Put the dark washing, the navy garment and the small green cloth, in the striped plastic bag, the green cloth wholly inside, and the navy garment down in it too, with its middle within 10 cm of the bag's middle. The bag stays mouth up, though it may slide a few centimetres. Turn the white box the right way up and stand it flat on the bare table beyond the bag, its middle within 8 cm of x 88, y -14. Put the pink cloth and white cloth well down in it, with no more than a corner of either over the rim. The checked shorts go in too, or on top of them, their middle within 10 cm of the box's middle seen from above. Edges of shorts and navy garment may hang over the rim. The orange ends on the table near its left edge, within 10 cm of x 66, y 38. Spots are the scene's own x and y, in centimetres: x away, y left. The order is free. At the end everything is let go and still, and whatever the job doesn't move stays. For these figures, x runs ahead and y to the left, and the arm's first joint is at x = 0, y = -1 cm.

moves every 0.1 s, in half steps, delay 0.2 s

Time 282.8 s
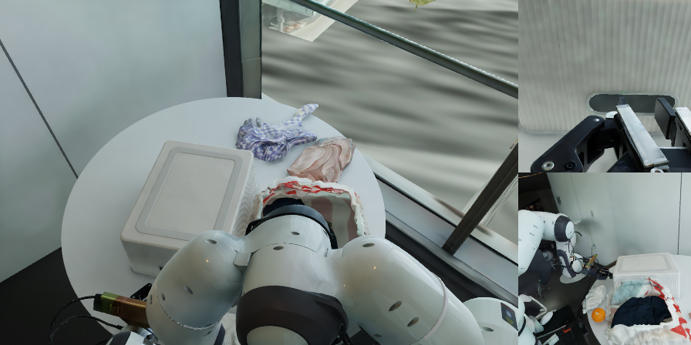C549 R445726357520532593598499479033e509615305

R502530538
R502534540
R501530533
R501532535
R501534533
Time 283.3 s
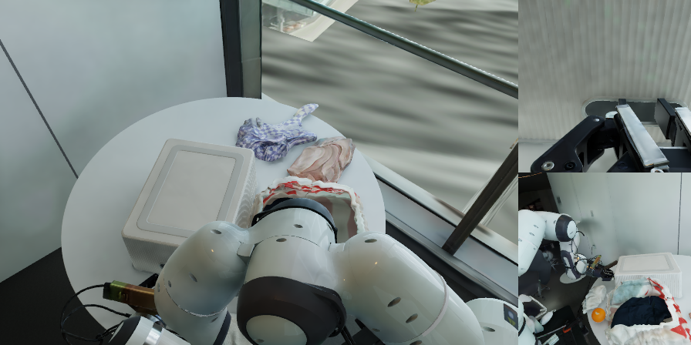C549 R446729364519532593598499480033e510615307

R499534533
R497532527
R495530524
R492526520
R492526520
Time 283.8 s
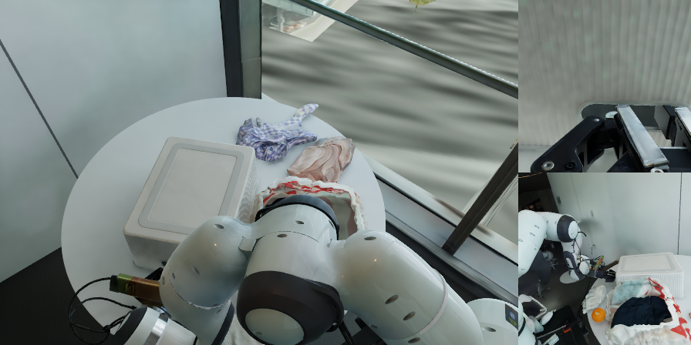C549 R448731369519532593598498480033e510616309

R492526522
R493524524
R492524520497500505540
R491522516497500505540
R488520513499500504540
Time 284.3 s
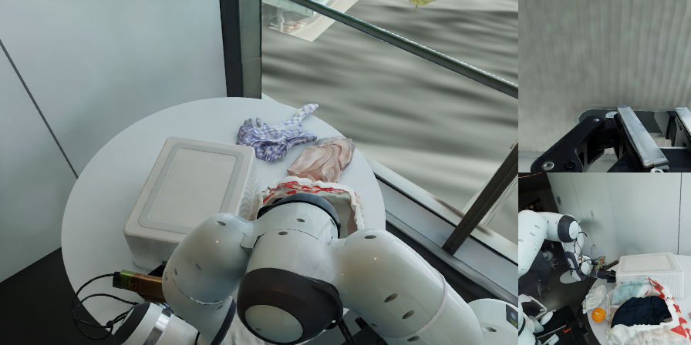C549 R449731372519532593598498480034e510616310

R488520509499500504540
R487520507499500504534
R489520506499500504525
R491518506499500504517
R493518506498500502517
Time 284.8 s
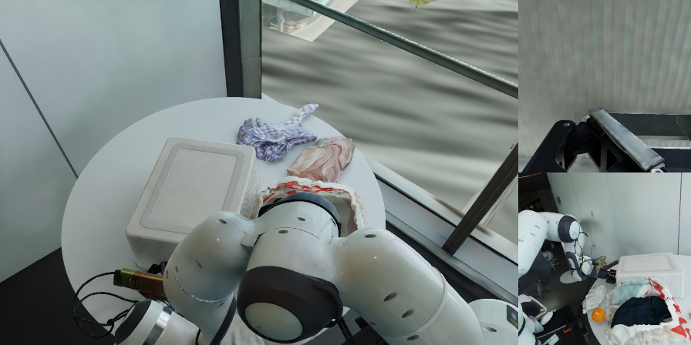C549 R449732373519532593598499481071e511616311

R493518504498500502517
R495518503498500502517
R494518501498500502517
R494518501498500502517
R494518501498500502517
R496518501498500502517
R496518501498500502517
R494518501498500502517
R494518501498500502517
R496518501498500502517
R494518501498500502517
R494518501498500502517
R496518501498500502517
R487490507498500502517
R480464512498500502517
R468422521498500502517
R460384525500500502517
